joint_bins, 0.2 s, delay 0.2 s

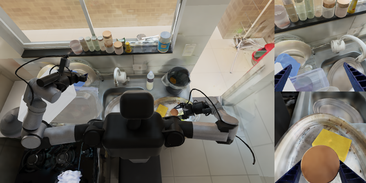R joints 30 -93 -2 -98 27 -71 -34, 196 -311 211, 2 85 -53, 100 -1 2, 64. L joints 42 94 108 -119 112 83 69, 336 327 598, 80 -19 -57, -25 -97 -2, 103. Camera -188 -35 1296, 48 1 -88, -2 -100 -2

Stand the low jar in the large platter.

128 128 128 128 128 128 128 126 128 128 128 128 128 128 128 255
